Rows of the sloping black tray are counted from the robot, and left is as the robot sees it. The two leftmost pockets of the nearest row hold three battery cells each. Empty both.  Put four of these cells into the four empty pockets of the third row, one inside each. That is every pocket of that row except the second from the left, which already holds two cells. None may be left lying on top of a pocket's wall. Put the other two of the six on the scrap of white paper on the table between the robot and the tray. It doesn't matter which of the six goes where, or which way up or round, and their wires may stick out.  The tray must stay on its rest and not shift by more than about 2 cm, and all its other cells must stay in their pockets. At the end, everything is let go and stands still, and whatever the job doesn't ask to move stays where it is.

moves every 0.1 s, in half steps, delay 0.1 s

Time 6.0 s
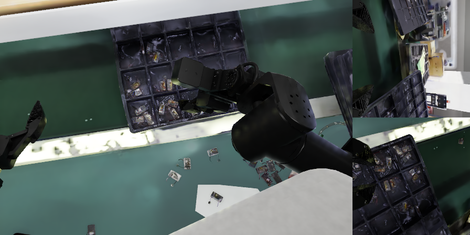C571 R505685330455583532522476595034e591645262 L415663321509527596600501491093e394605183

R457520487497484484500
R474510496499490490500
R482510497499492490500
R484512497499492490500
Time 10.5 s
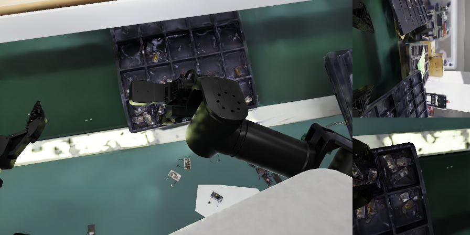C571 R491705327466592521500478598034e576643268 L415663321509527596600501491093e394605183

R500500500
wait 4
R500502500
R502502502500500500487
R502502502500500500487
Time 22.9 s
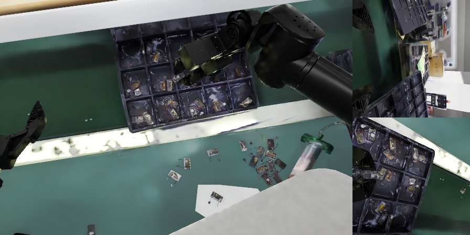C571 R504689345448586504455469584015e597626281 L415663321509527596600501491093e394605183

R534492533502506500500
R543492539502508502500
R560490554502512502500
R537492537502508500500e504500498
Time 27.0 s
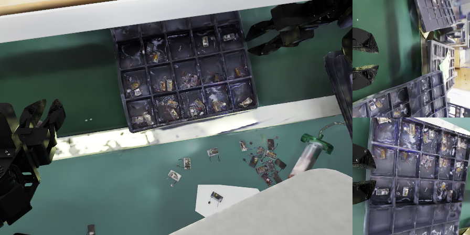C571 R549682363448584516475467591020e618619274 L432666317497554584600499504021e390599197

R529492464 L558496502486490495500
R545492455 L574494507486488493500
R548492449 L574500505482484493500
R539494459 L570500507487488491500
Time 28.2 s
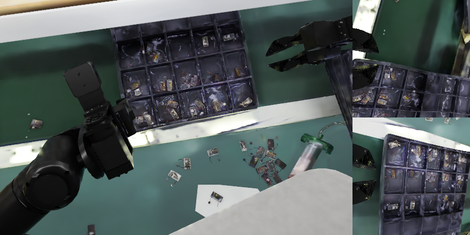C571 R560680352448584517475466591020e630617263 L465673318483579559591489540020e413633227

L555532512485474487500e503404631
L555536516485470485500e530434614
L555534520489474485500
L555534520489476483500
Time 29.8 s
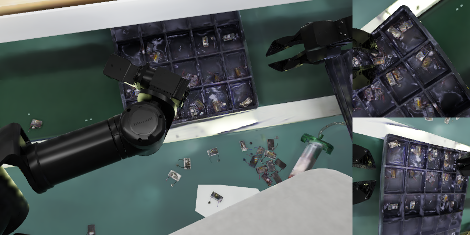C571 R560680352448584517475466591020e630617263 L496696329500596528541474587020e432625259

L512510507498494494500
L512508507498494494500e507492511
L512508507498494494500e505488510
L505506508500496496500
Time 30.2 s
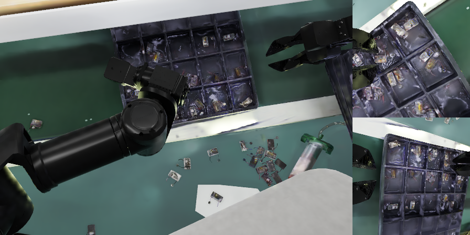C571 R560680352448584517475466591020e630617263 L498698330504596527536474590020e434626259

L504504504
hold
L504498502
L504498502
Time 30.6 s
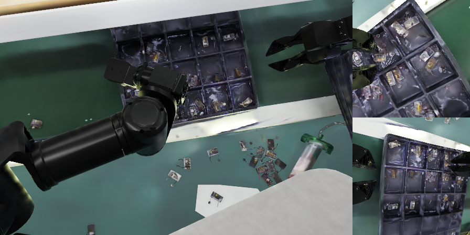C571 R560680352448584517475466591020e630617263 L498699330504596527535474590020e434625260

L504498502
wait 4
L498502498
L494504498
L496508500
L496512500
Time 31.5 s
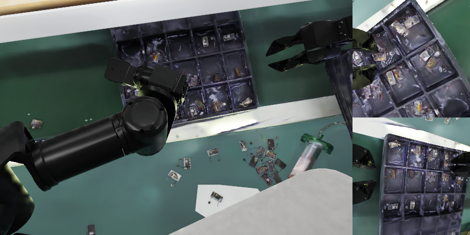C571 R560680352448584517475466591020e630617263 L498699331505596527534473590020e434625259

L498514502
L498514502
L500514500e502494506
L500512500e502494506
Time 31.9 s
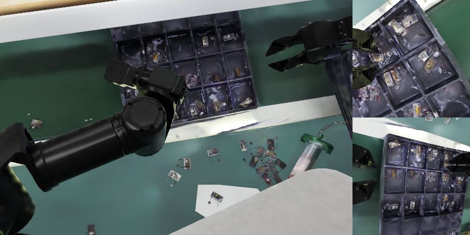C571 R560680352448584517475466591020e630617263 L498701331505596527534473590020e434626259

L498510502
L498508502
L500510500
L500510500
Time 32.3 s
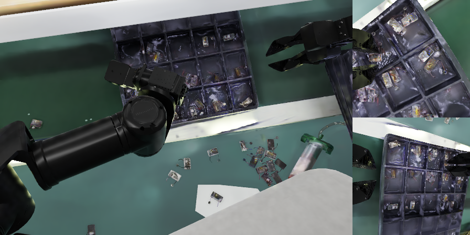C571 R560680352448584517475466591020e630617263 L497703332505596527534473590020e434625260

L500512500
L500500500
L500500500
L500500498
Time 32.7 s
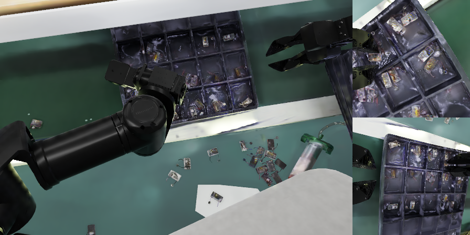C571 R560680352448584517475466591020e630617263 L498703332505596527534473590020e435625260

L498500496
L498498496
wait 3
L498502500
L498502500500500500490
L498502498500500500490
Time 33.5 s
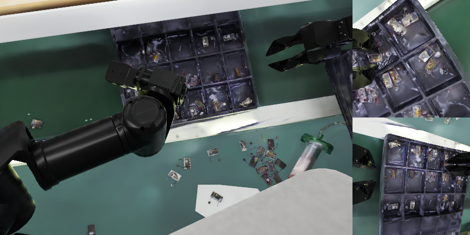C571 R560680352448584517475466591020e630617263 L498703331505596527534473590019e434625260

L498498498500500500492
L498496496
L497472490
L497448484
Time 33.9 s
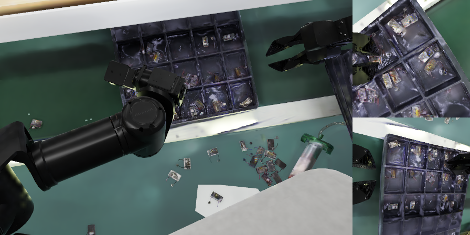C571 R560680352448584517475466591020e630617263 L497703331505596527534473590011e434625260

L501460492
L502484498
hold
hold
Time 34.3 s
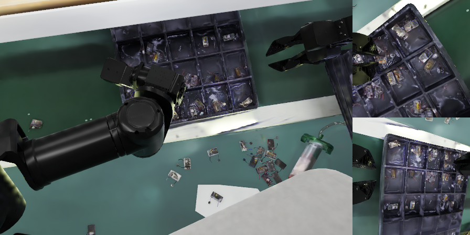C571 R560680352448584517475466591020e630617263 L497696329505596527534473590010e431623260

hold
L502510504500510502510
L503516508500516504510
L501518510500516504508
L499514508500508502500
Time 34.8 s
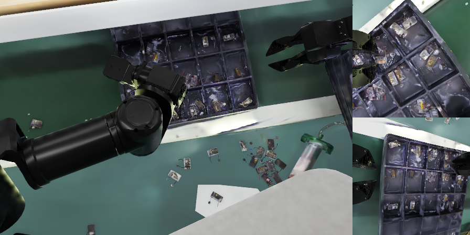C571 R560680352448584517475466591020e630617263 L498698330505596526542474587017e431623260

L500514506
L500516504
L502518502
L502516500
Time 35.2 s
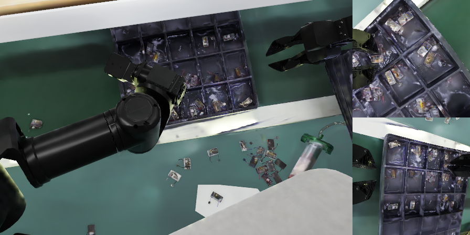C571 R560680352448584517475466591020e630617263 L497700331505596527544474586019e432623260

L502508498
L502504498
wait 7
L504500502
L506502504
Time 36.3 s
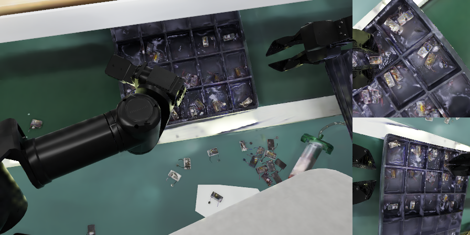C571 R560680352448584517475466591020e630617263 L497702331505596526543474586019e432623260

L504504504
L500504502
L500506502
L500508502
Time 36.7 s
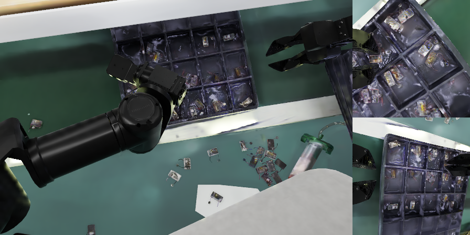C571 R560680352448584517475466591020e630617263 L498703332505596526543474586019e433623260

L500508502
L500508500
L500500500
hold
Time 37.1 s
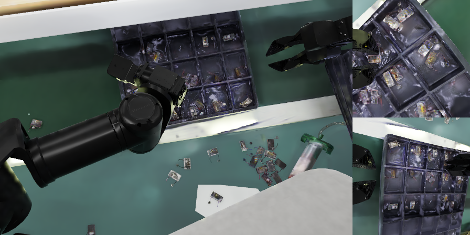C571 R560680352448584517475466591020e630617263 L498704332505596526543474586019e433624260

hold
L498498498
L498496498
L498496498
hold
L498500500
hold
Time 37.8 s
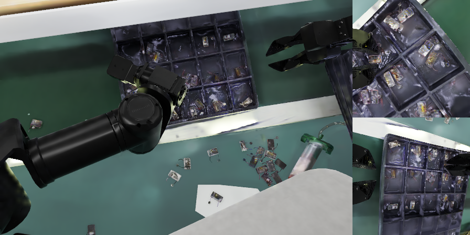C571 R560680352448584517475466591020e630617263 L498704332506596526544474586019e433624260

L498500500500500500490
L498502500500500500490
L498498498500500500492
L496496496500500500495
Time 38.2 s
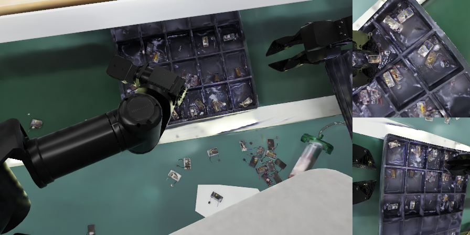C571 R560680352448584517475466591020e630617263 L498704332506596526544474586015e433624260

L497472490500500500495
L497448484500500500495
L503458492502500500505
L502480502
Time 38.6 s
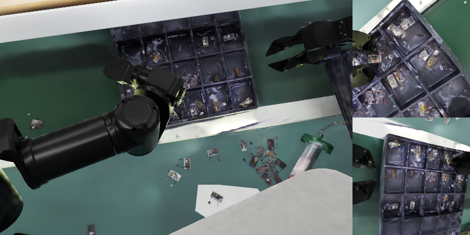C571 R560680352448584517475466591020e630617263 L497699329505597525544475587015e431622260

L500496502
hold
hold
L507480521506508500500
L511460539512516501500
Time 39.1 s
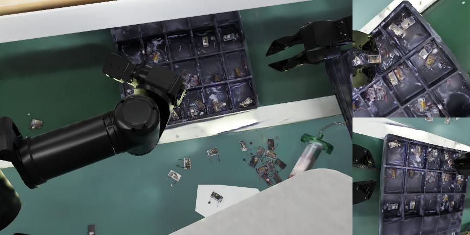C571 R560680352448584517475466591020e630617263 L497697329505596526544474586015e430621260

L510456561518518503500
L507462573520516503500
L508472561516514501500
L510480559514516501500
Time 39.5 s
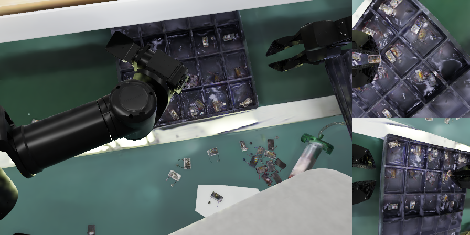C571 R560680352448584517475466591020e630617263 L500689340508593536555466576015e431617263

L509482569516516503500
L507482569516514503500
L509486569516516503500
L509490573516518503500
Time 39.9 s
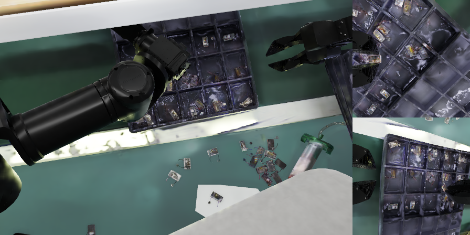C571 R560680352448584517475466591020e630617263 L502686353512589545564459565015e433614266

L506494557512512503500
L504500552512510503500e523502510
L508506557514514503500e529504510
L503506540508508501500
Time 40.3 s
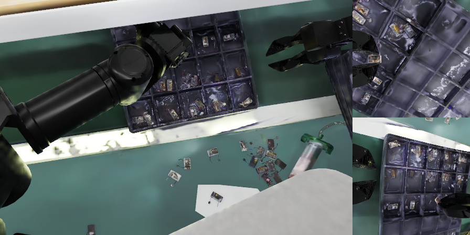C571 R560680352448584517475466591020e630617263 L503685363514585551570455555015e437613268

L498514526504504500500
L502524524504506500500
L499530518
L497528510
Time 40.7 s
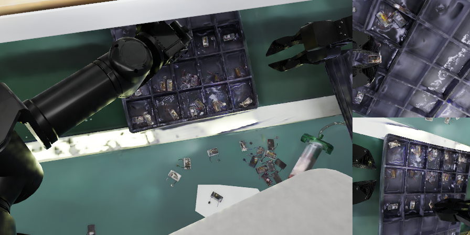C571 R560680352448584517475466591020e630617263 L504688370517582554573453549015e441613270

L500518504500498500514
L502510500500500500509
L503482490500500500506
L501460482498502502500
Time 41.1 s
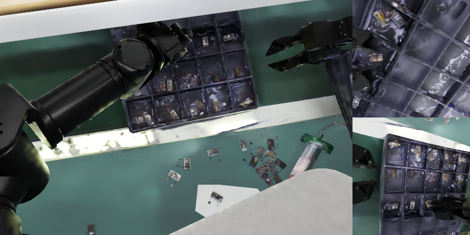C571 R560680352448584517475466591020e630617263 L504691371517583554573453549023e443614270

L503466488
L502482500
hold
hold
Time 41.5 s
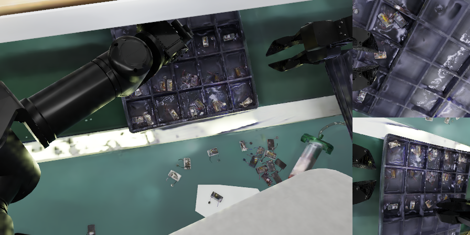C571 R560680352448584517475466591020e630617263 L504686369517583553574454548023e440612270

hold
L496500470494502504500
L492498439489504507500
L496498446492506505500
L496504444490506505495
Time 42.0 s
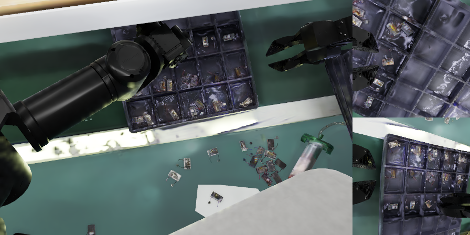C571 R560680352448584517475466591020e630617263 L503686363515585550576458549023e437612269

L491512433487506507495
L493512425485508507500
L495510452492504505500
L495512456492504505500e489516487
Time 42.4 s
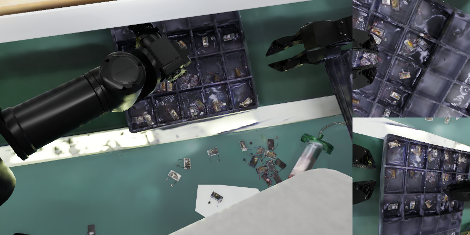C571 R560680352448584517475466591020e630617263 L502687350513590541580466549020e431612266

L492518441487506507500e487518483
L493522429485506507500
L493524431487508507500
L493526435487508507500
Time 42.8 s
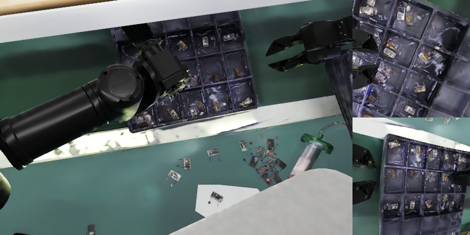C571 R560680352448584517475466591020e630617263 L500691338509594533584475549019e429614263

L492526447489506507500
L495524460492504505500
L496524468492504503500
L496522474494502504500
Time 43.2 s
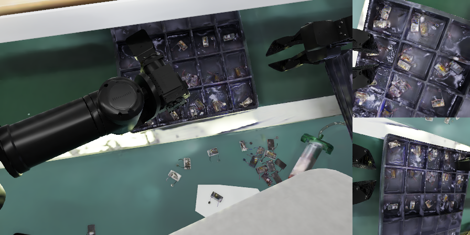C571 R560680352448584517475466591020e630617263 L499696328506596526586482547019e427616262

L495518480496502504500
L497512486
L498512496
L498514502e504494506
